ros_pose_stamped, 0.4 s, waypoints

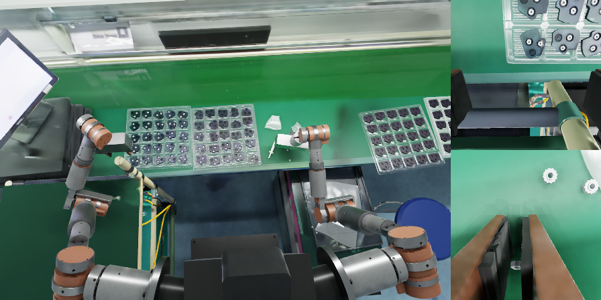R 497 -263 17, 21 -4 -98, -21 -98 0, 7. L 462 450 155, 0 -2 -100, 0 -100 2, 72. Camera 54 42 1263, 33 -1 -94, -6 -100 -1
right_pose: {position: {x: 0.4965, y: -0.2625, z: 0.0168}, orientation: {x: 0.989, y: -0.104, z: 0.108, w: 0.010}}
right_gripper: {position: 0.0072}
left_pose: {position: {x: 0.4624, y: 0.4500, z: 0.1548}, orientation: {x: 1.000, y: 0.002, z: 0.000, w: 0.012}}
left_gripper: {position: 0.0720}

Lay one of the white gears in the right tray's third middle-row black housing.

right_pose: {position: {x: 0.5016, y: -0.2645, z: 0.0161}, orientation: {x: 0.993, y: -0.110, z: 0.031, w: 0.004}}
right_gripper: {position: 0.0030}
left_pose: {position: {x: 0.4614, y: 0.4519, z: 0.1537}, orientation: {x: 1.000, y: 0.003, z: 0.001, w: 0.011}}
